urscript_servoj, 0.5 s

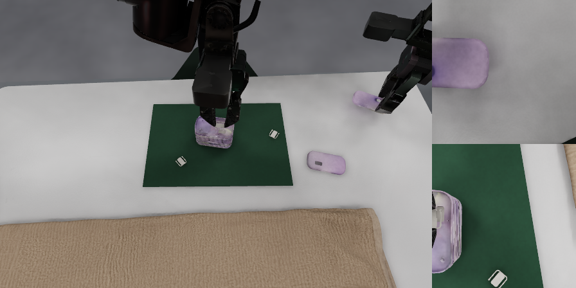R joints -80 -25 99 -102 -155 -2 -77, 414 -5 89, 14 -2 -99, -19 -98 0, 19. L joints -59 83 -85 -111 -15 4 -63, 341 400 38, 0 0 -100, -89 46 0, 46. Camera 715 -23 559, -47 1 -88, 4 100 -1
servoj([-1.3988, -0.4323, 1.7309, -1.7773, -2.7056, -0.0416, -1.3475]) # right
rq_move(203) # right
servoj([-1.0238, 1.4508, -1.4854, -1.9287, -0.2652, 0.0621, -1.0935]) # left
rq_move(130) # left

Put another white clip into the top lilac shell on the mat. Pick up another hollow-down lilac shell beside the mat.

servoj([-1.4421, -0.4113, 1.7972, -1.8154, -2.7433, -0.1277, -1.3183]) # right
rq_move(216) # right
rq_move(150) # left
